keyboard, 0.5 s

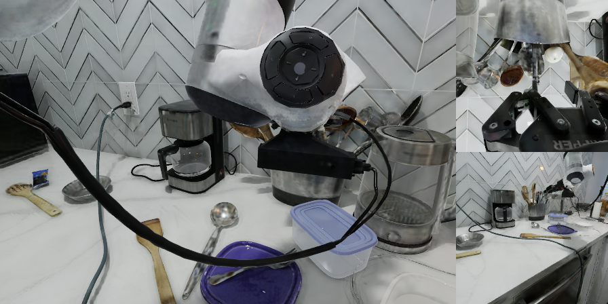R 151 145 536, 26 38 89, -96 -2 29, 51. Camera 399, -1 36 93, 100 2 0

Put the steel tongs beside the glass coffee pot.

> d9 w5 i2 q1 l1
